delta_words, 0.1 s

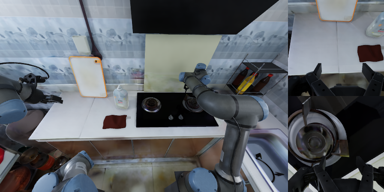R 474 756 792, 0 100 0, -82 0 57, 71. L -516 495 427, 3 88 47, 100 -3 0, 88. Camera 1054, 2 71 70, 100 -2 0

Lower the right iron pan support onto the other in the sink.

R left 2 down 34 near 1 tipaway 0 open 1
